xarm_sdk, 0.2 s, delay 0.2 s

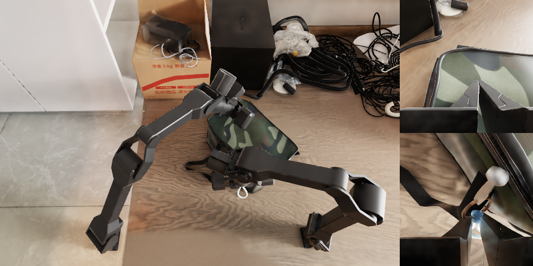R 166 -100 108, 26 -10 -96, 5 -99 12, 5. L 411 -110 180, 39 -64 -67, -79 -60 12, 0. Camera -127 41 881, 53 -1 -85, -1 -100 0
right.set_servo_cartesian([165.6, -99.9, 107.9, 173.0, -14.4, 4.7])
right.set_gripper_position(51)
left.set_servo_cartesian([410.9, -109.8, 180.3, 170.1, -47.2, -45.3])
left.set_gripper_position(0)

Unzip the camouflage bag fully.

right.set_servo_cartesian([130.0, -129.8, 108.4, 173.6, -13.8, 16.3])
right.set_gripper_position(0)
left.set_servo_cartesian([410.1, -109.8, 170.4, 170.2, -45.0, -45.0])
